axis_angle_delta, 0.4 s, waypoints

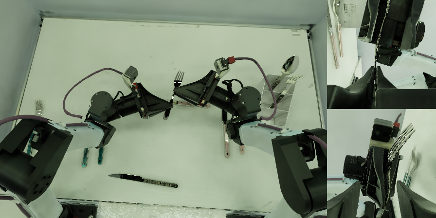R 390 -35 157, 42 90 3, 19 -6 -98, 47. L 351 -1 138, 39 -92 -2, 4 0 100, 2. Camera 157 -4 749, 28 2 -96, 6 -100 -1

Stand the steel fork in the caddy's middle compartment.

right position: 0.1 0.0 -0.2; rotation: -0.95 0.29 -0.13 0.6; gripper: 4.6
left position: -0.5 -0.2 0.7; rotation: -0.32 -0.74 -0.59 2.6; gripper: 0.0
